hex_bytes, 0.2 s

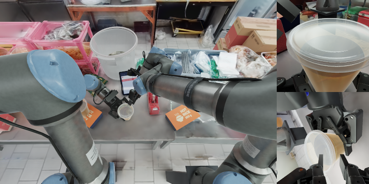R -48 632 317, -45 70 -55, 45 71 54, 29. L -75 716 269, 72 37 -59, -64 0 -77, 66. Camera 744, -1 85 52, 100 2 0

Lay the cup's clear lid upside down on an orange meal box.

8027FC81C800800800AE380080080080080080041C
